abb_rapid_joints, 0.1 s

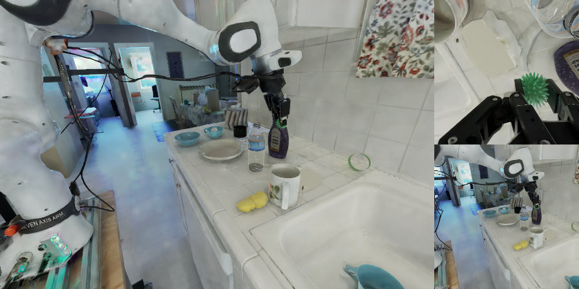R joints -16 18 -1 -97 0 133 7, 695 -210 203, 29 -9 -95, 39 92 3, 31. Camera 217 -602 376, 46 80 -38, 85 -52 -7
MoveAbsJ [-15.9,17.8,-1.0,-96.9,0.4,132.6,7.3], vmax, fine, tool0;
g_MoveTo 31.1;

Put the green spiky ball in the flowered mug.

MoveAbsJ [-19.0,18.3,-1.4,-94.2,3.1,127.5,2.7], vmax, fine, tool0;
g_MoveTo 0.0;
